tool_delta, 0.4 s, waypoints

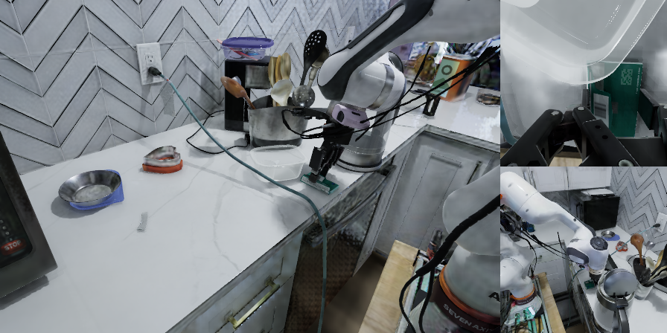R 208 434 672, -24 96 -12, 66 25 71, 50. Camera 454, 2 52 85, 100 -5 0

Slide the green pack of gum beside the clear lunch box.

R501501506501503499501
